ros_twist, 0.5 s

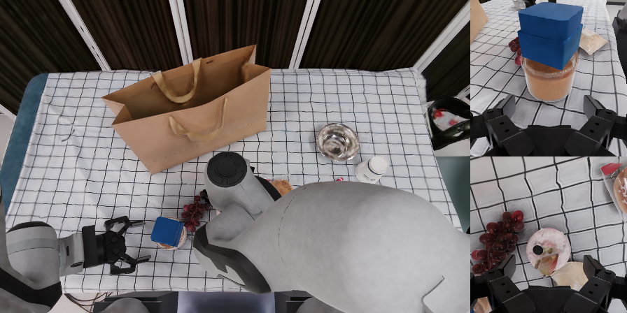R 295 -15 74, 0 0 -100, -24 -97 0, 85. L 215 215 40, 23 -83 -50, -96 -27 -1, 85. Camera 131 -28 860, 37 -1 -93, -1 -100 0

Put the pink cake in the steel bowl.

right_twist: {linear: {x: 0.000, y: 0.000, z: 0.000}, angular: {x: 0.00, y: 0.00, z: 0.00}}
right_gripper: {position: 0.085}
left_twist: {linear: {x: 0.000, y: 0.000, z: 0.000}, angular: {x: 0.00, y: 0.00, z: 0.00}}
left_gripper: {position: 0.085}
